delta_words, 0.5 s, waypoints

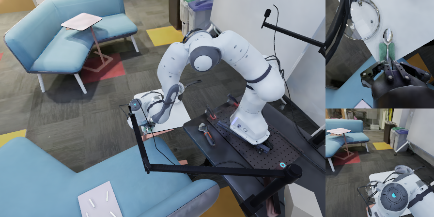R -105 1022 746, 10 95 29, 96 -2 -27, 9. Camera 1057, 0 75 67, 100 0 0

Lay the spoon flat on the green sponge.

R left 2 down 1 near 7 cw 1 tipleft 1 close 9
